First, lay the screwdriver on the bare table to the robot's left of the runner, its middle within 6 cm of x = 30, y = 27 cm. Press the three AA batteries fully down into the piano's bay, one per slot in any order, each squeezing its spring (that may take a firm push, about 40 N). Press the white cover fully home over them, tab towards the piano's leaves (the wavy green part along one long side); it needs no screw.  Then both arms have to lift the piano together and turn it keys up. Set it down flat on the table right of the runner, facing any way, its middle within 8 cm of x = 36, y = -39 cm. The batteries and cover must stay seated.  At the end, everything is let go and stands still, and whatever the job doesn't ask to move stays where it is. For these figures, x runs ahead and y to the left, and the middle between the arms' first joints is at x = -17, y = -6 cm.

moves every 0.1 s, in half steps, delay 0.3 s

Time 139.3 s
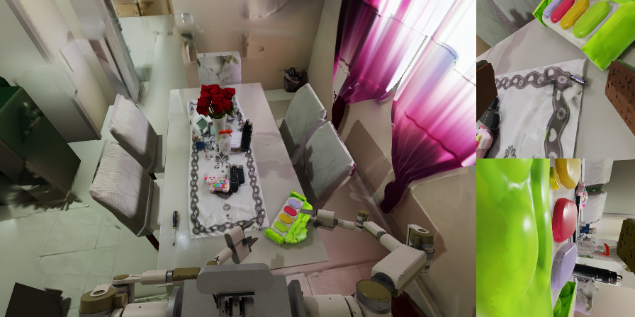C550 R585812406411528537475404511083 L514789372560543567532564430077

hold
hold
hold
R500502500
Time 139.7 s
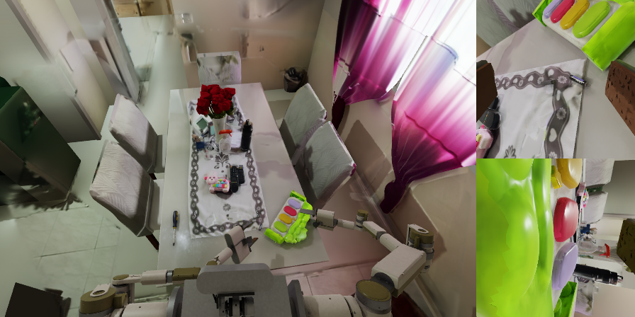C550 R585812406411528537474404511083 L514789372560543567532564430077

R500504500
hold
R500504500
R500504500
R498504500
R498504500
R500504500
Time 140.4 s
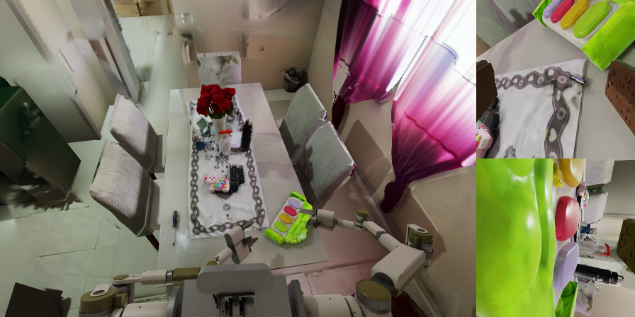C550 R585812406411528537474404511083 L514789372560543567532564430077

R500504500
R500500500
R500500500
R502500498
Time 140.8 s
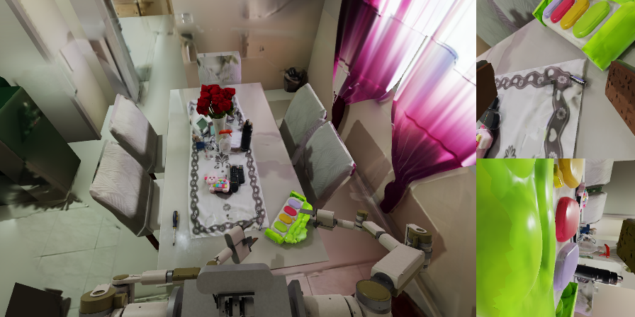C550 R585812406411528537475404511083 L514789372560543567532564430077

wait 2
R500498500
R500496500
R512498495
R522500491
R526500491
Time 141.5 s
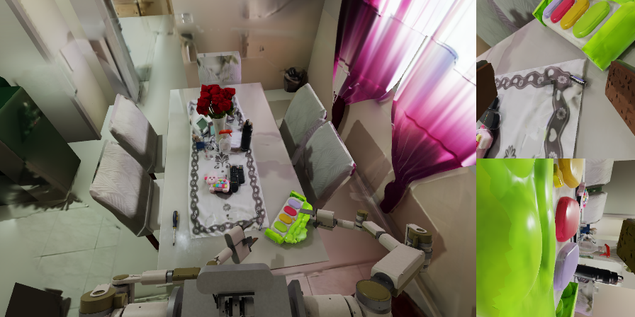C550 R585812406411528537474404511083 L514789372560543567532564430077

R520500493
R518500491
R523500489
R527500489
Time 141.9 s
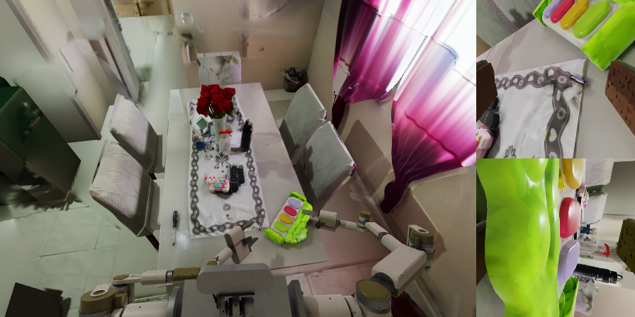C550 R588812404411528536474404511083 L514789372560543567532564430077

R525500489
R516502493
R518478493
R526456491
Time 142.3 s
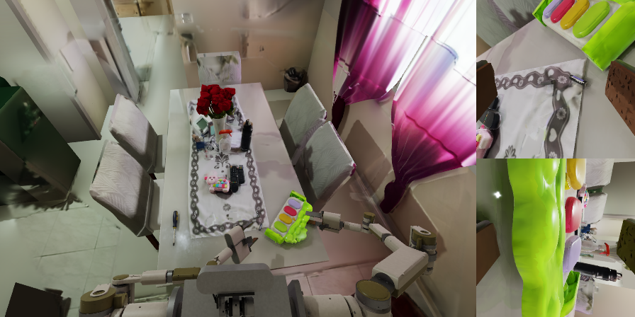C550 R593812402411528536474404511083 L514789372560543567532564430077

R522428495
R508406498
R506440500
R504480500
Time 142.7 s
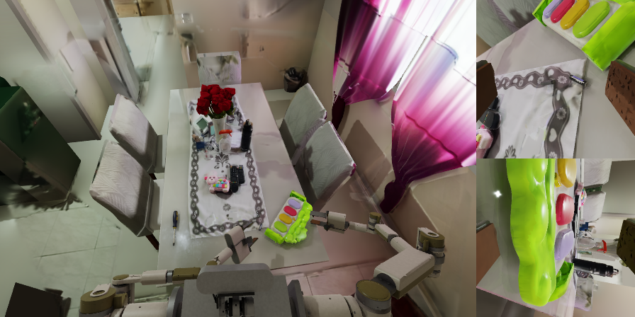C550 R598808401411528537474404511083 L514789372560543567532564430077

hold
hold
hold
hold
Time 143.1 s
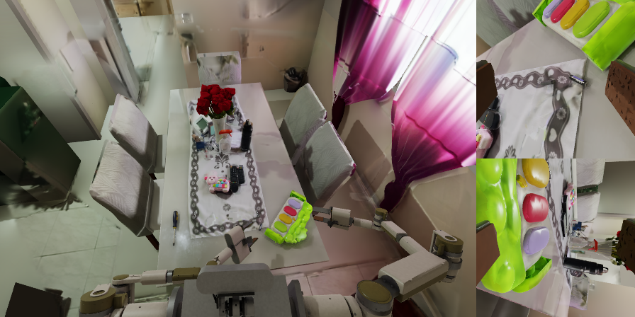C550 R599796400411528537474404511083 L514789372560543567532564430077

hold
hold
hold
hold
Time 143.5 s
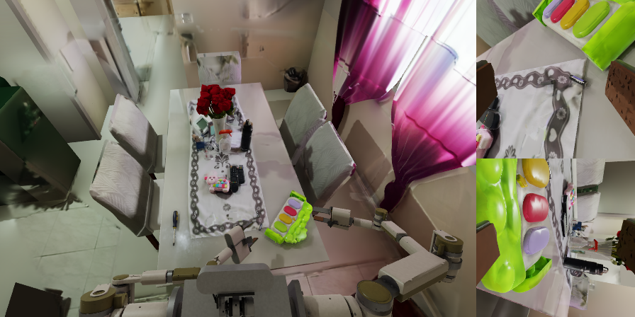C550 R599796400411528537474404511083 L514789372560543567532564430077

hold
hold
hold
hold
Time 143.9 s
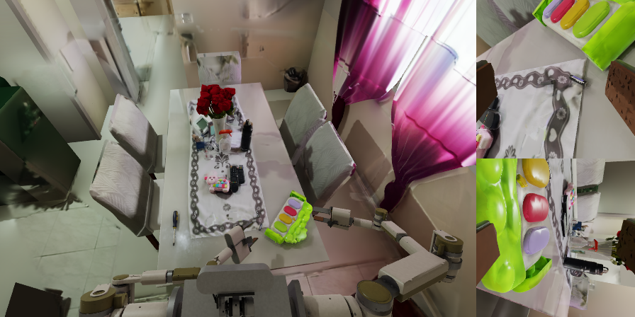C550 R599796400411528537474404511083 L514789372560543567532564430077

hold
hold
hold
hold
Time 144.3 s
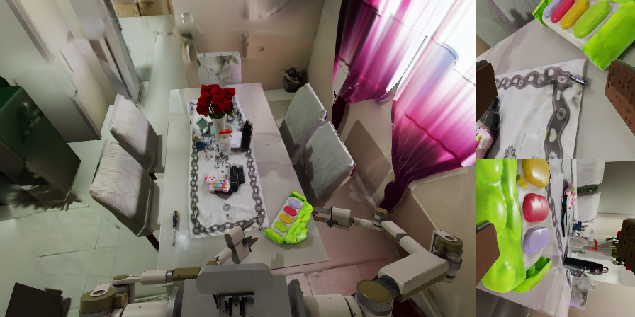C550 R599796400411528537474404511083 L514789372560543567532564430077

done
